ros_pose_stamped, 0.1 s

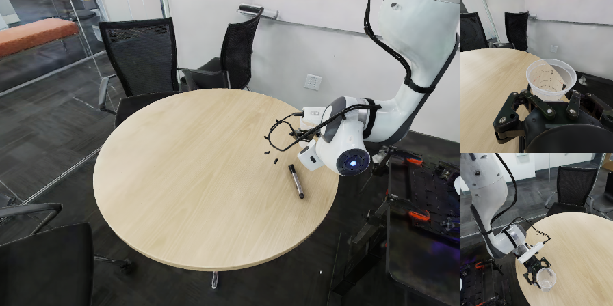R 455 -120 105, 33 -82 -47, -93 -38 0, 82. Camera 433 590 636, 31 -64 -70, -90 -44 1
pose: {position: {x: 0.4550, y: -0.1199, z: 0.1049}, orientation: {x: 0.710, y: -0.479, z: 0.429, w: 0.288}}
gripper: {position: 0.0817}

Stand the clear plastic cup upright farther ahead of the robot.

pose: {position: {x: 0.4988, y: -0.0981, z: 0.1021}, orientation: {x: 0.710, y: -0.478, z: 0.429, w: 0.288}}
gripper: {position: 0.0823}
